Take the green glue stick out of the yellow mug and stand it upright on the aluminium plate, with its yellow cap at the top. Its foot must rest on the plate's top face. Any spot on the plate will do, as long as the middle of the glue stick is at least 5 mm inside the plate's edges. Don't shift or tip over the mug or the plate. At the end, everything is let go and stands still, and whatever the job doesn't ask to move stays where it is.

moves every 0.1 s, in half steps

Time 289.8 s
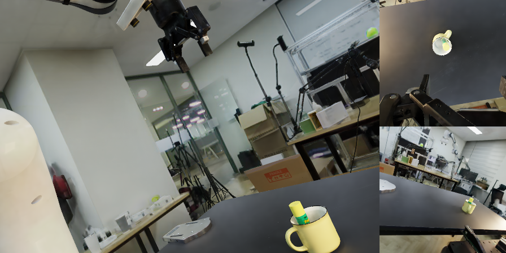C496 R525462399507599515443492582084e415396330

R502522505
R507544509501500496500
R512570515502502494500
R514588520502502490500
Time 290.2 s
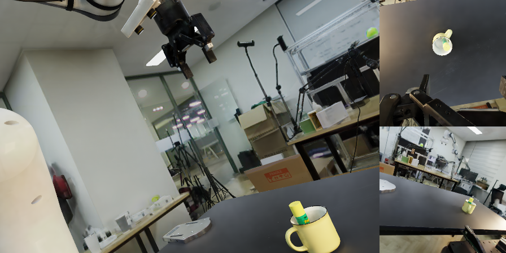C496 R526468400508599515443492582084e416395331

R513580517501502492500
R512582519501502492500
R514582520502504490500
R516586521502504490500
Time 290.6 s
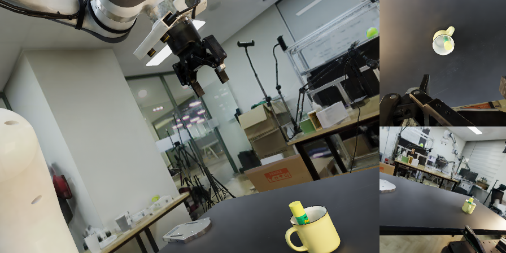C496 R528479402510598516443493582084e418395333

R515592523502504490500
R515594523502504490500
R515594523502504490500
R514594524502504490500
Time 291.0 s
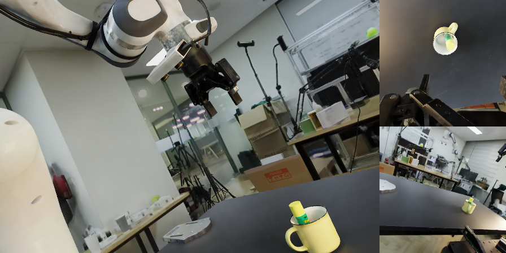C496 R530495405515597517444495583084e423393337

R516594525502504490500
R516592525502504490500
R516594525502504490500
R517594528502504490500
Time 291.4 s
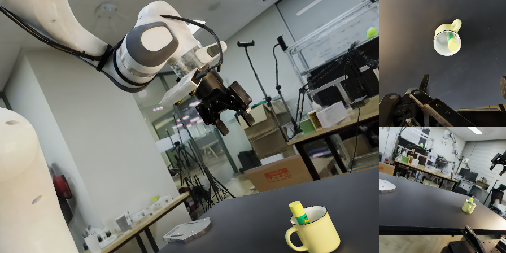C496 R532509408520596517445497583084e430392343

R517594528502504490500
R517596528502504490500
R519596528502504490500
R520596527503504491500
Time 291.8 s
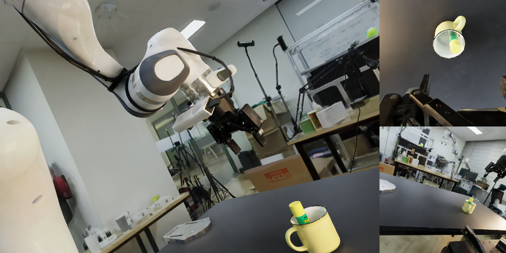C496 R534521410524595517445499584084e439393350

R522598527503502492500
R522598527502504494500
R522598527502502494500
R526590529
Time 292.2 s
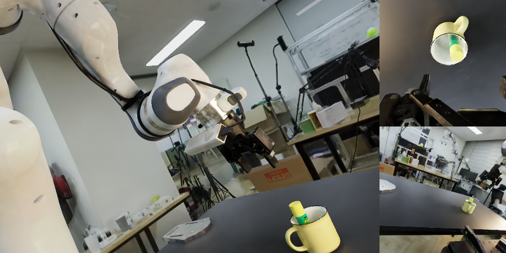C496 R536535413527595518447500585084e451396361

R529580526
R533568521
R533556514
R528538510
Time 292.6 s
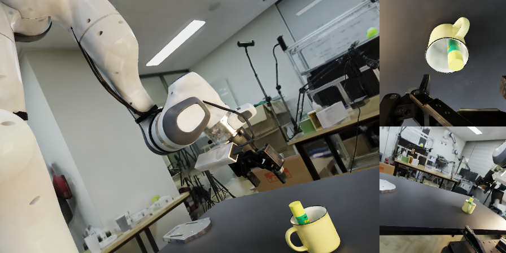C496 R538547416528594518447500585084e462401369

R524530509
R523522508
R521520508
R519518507
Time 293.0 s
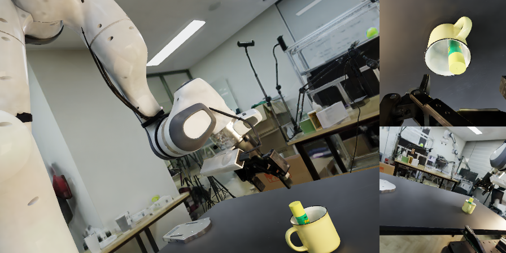C496 R539551417528594517447500585084e466404371

R519518507
R519518507
R517518506
R516512504
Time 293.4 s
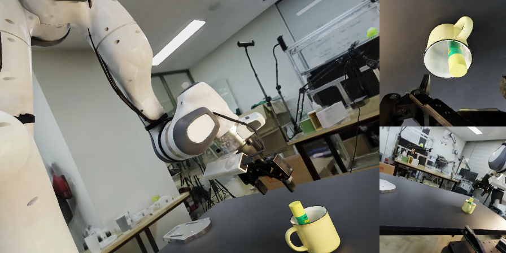C496 R540554418528594517447500585084e468406373

R514506503
R514502503
R512498502
R512498502
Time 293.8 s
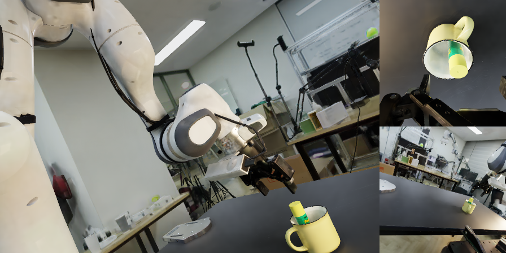C496 R541555418528594518447500585084e469406373

R512498502
R510498502
R506500500
hold
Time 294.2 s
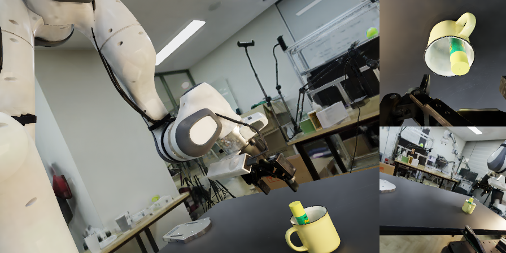C496 R542554418529594518447500585084e470406373

hold
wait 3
R504524506
R507546509
R507550509
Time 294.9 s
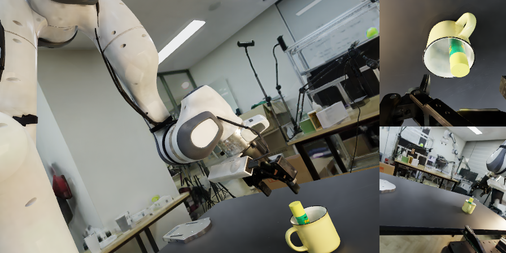C496 R542557418529594518447500584084e472408374

R510556508
R514552509
R514546509
R514538509
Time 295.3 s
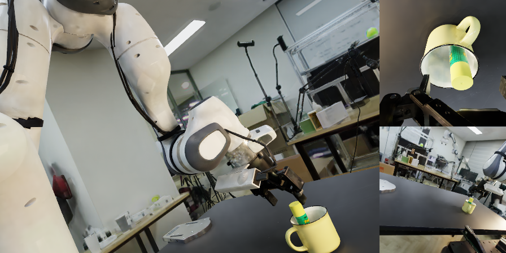C496 R543564419529594518447500585084e477413377

R512530509
R510524508
R508520507
R508520507
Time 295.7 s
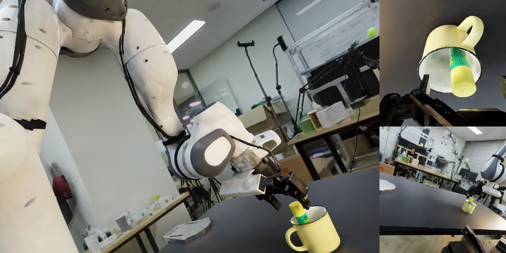C496 R544568420529594518447500585084e480417379

R509520505
R507516505
R505512504500500500460
R503508503500500500460
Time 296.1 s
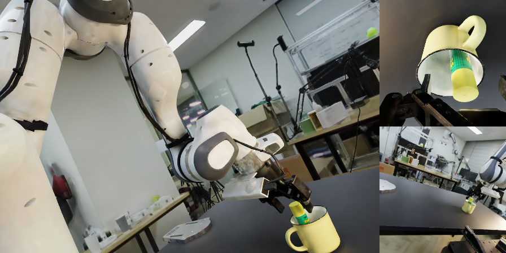C496 R545570421529594518447500585077e482419380

R501504503500498500460
R501502503500498500460
R502502501500498500460
R500500500500498500460
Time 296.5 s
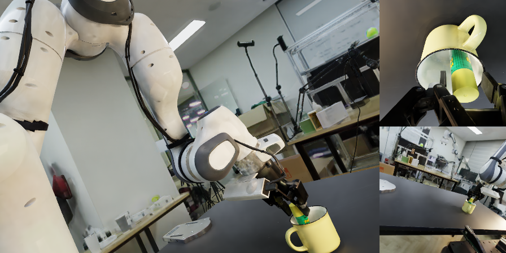C496 R545571421529594518447500585041e482419380

R500500500500498500460
R500500500500498500464
R500500500500498500470
R500500500500500500471
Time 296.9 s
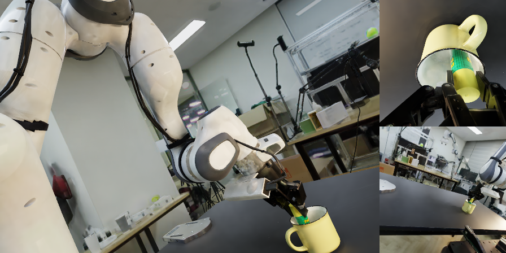C496 R545571421529594518447500585029e482419380

R500500500500500500471
R501486498
R501472496
R506446489
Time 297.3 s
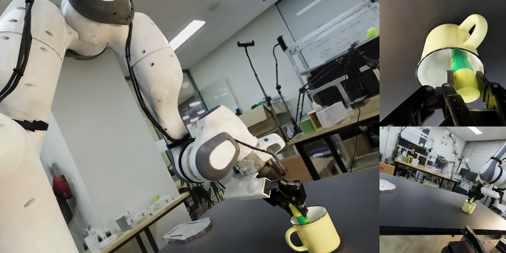C496 R546570421529594518446500584029e482418380

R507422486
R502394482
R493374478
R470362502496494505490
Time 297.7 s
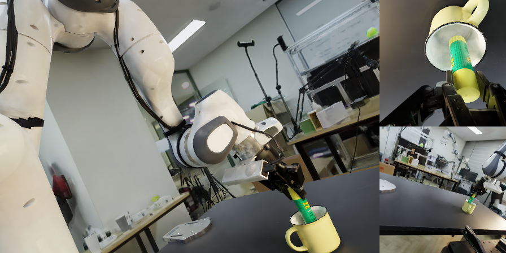C496 R550559421531593519447500585027e476412376

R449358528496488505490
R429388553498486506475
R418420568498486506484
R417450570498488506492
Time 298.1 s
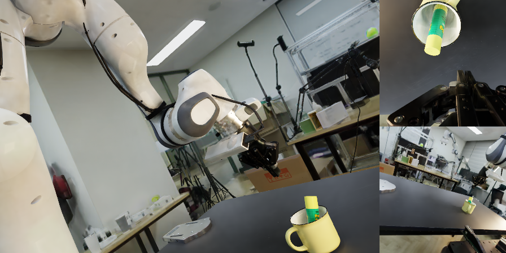C496 R545543430530593522439501580001e464403373

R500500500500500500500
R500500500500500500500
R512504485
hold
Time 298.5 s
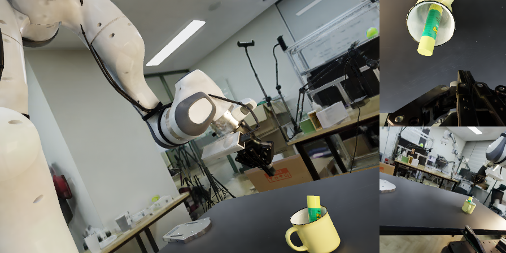C496 R544543431530593522438501579000e463403373

R497496508
R497496508
R502502501498506506540
R508506496496512511540
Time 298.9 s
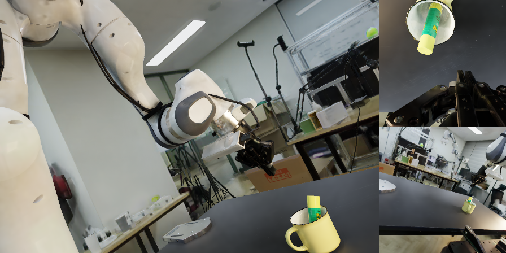C496 R544542431530593521438501579007e463403373

R517514487491522520540
R526522482488530526540
R534526478486538531540
R536532477485540535540
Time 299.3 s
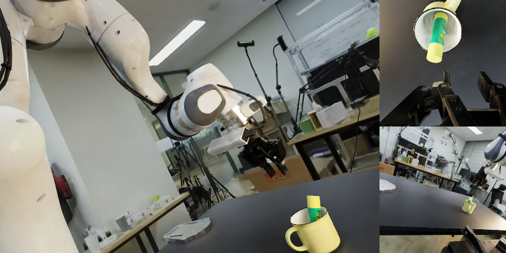C496 R548545427521597513448500586041e464405375

R536536477484542537540
R535536481485540535539
R528532489488534527531
R521530495490528522523
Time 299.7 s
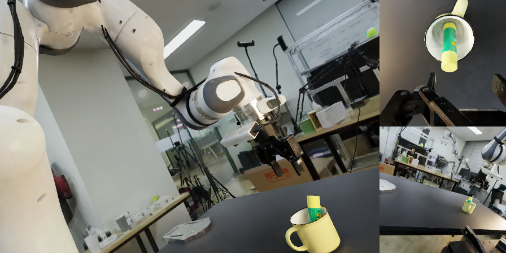C496 R553548424509599505461499592070e469408378

R514528497494522517514
R510524497494518515505
R506520496495516513500
R503512497498514510500
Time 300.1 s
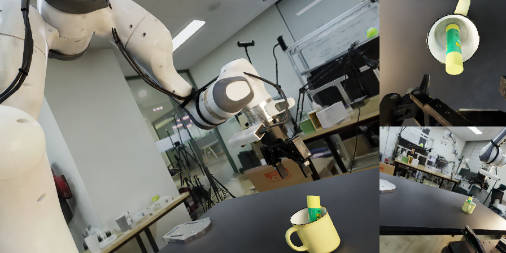C496 R555553423504600501467501594084e473412381

R501512496499512508500
R500512496499510508500
R500516496500510506500
R497512497500510506500
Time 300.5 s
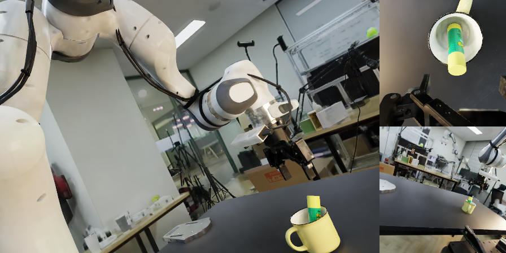C496 R556555422504600500468501595084e474413382

R496508499500508506500
R496502500500508506500
R495498502502508505500
R495498502502508505500
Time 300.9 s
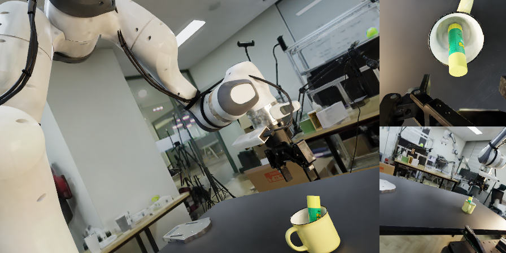C496 R557556422503600500469501595084e474414383

R494498500502508505500
R494498500500506504500
R496498500500504504500
hold
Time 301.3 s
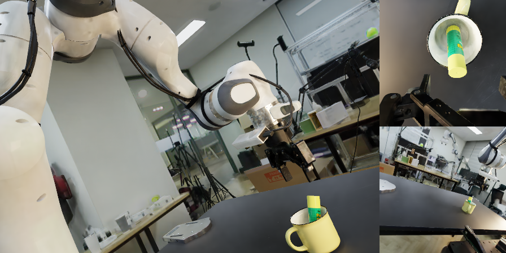C496 R556556422502600501471500596084e475414383

hold
hold
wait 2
R499526497
R499546497
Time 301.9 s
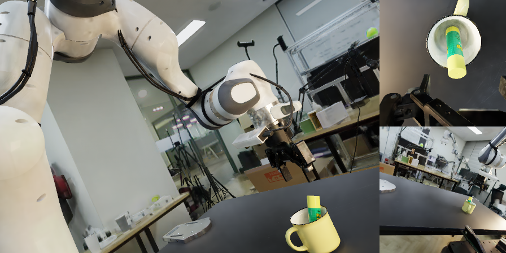C496 R556556422501600501472500596084e475414383

R501548496499500497500
R507554498
R512550502502500494500
R513546505503500492500
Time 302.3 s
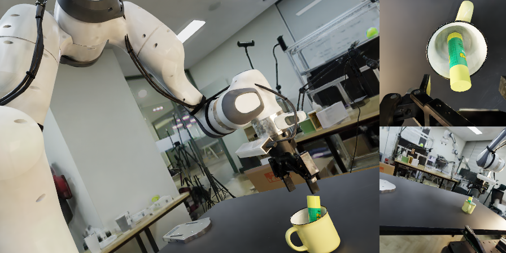C496 R554563421499600500473500596084e477418385

R514540503503498492500
R514532503503498492500
R514526503502498494500
R513524505502498494500
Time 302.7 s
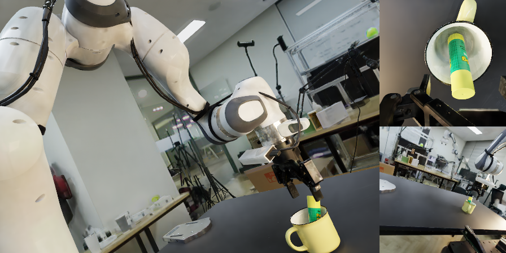C496 R554568421499600500474500596084e479420386

R513522505502496494500
R513524505502496494500
R514520503503496492500
R514516503503496492500
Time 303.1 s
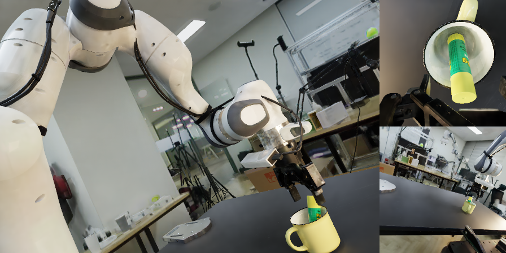C496 R555570421499600499474500596084e481422387

R512512502503496492460
R512508502502496494460
R512504502502496494460
R512504502502496494460
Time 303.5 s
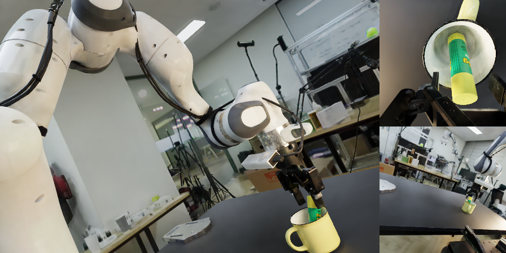C496 R555571421500600500474500597058e481423387

R510504502502496494460
R508504501501496496460
R504504501501496496460
R502502501501498498464
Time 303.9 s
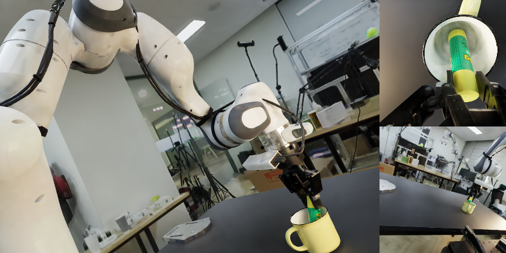C496 R556571422502600500473500596030e481423387

R500500500501498498470
R500500500500500500470
R498500499500500500470
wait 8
R498486499
R498472499
R499450497
